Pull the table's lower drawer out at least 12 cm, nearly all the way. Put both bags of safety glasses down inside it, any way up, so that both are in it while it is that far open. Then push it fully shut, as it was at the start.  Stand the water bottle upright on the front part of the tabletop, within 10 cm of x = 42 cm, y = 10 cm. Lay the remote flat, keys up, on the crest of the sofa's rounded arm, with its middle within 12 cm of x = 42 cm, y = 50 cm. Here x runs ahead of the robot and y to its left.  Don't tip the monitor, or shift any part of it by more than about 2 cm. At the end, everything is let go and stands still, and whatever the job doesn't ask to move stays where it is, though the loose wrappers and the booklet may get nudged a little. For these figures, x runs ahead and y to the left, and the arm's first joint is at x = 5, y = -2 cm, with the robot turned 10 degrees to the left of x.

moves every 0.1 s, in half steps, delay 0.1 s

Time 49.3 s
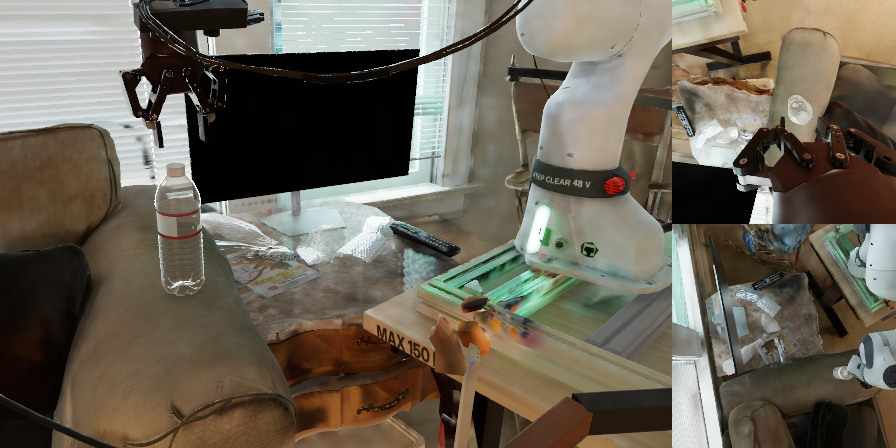C521 R447543438501600503416502446061e554432467

R481486502
R490492500
R497498497
hold
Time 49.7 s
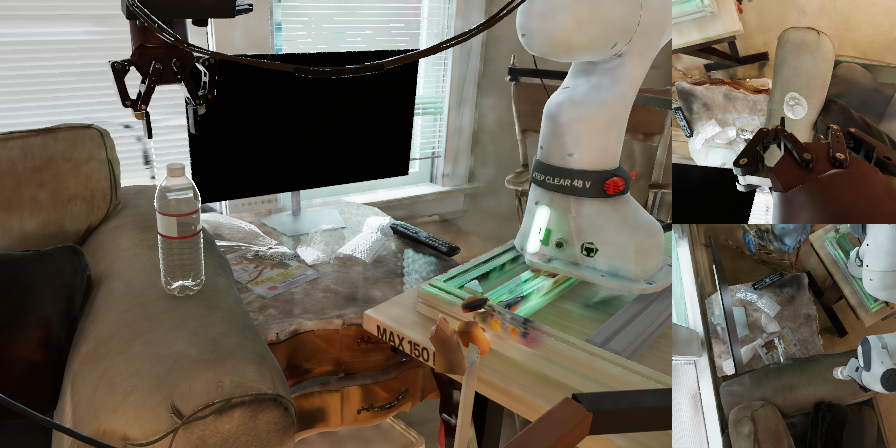C521 R445541439501600501415501447061e553433468

R505500497
R504500499
R504498499
R504498501
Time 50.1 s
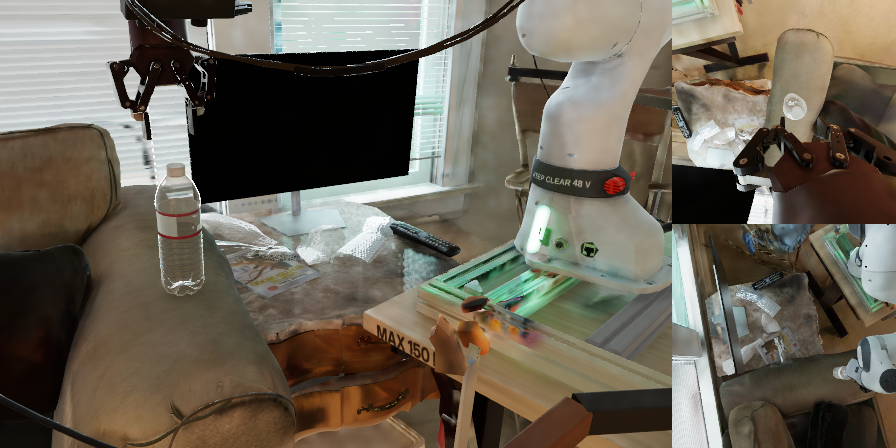C521 R445541438501600500415501447061e553433468

R503498503
R503498503
R503498505
R503498505
R503498505
R503498503
R503498503
R503500503
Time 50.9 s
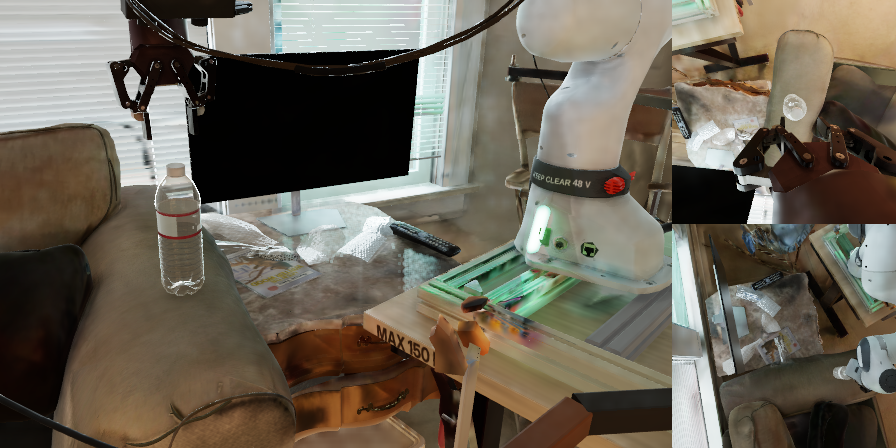C521 R445541438501600500415501447061e553433468

hold
hold
hold
hold
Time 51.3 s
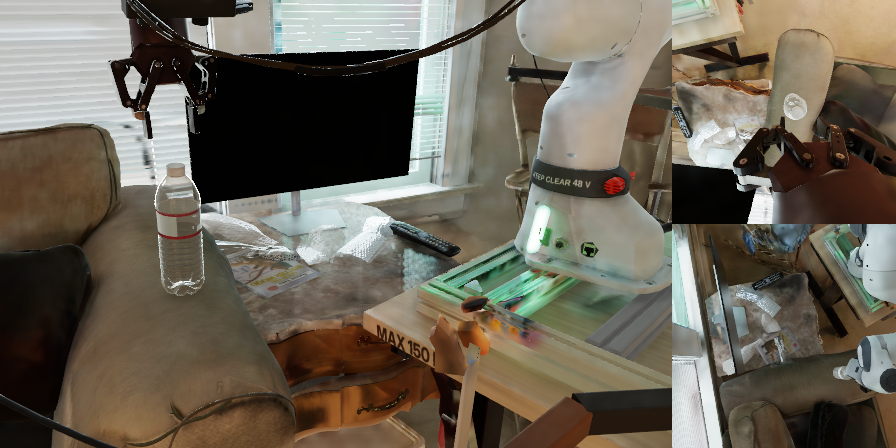C521 R445541438501600501415502447061e553433468

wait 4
R498518500
R498538502
R496562501500500502492
R491578496499500504492
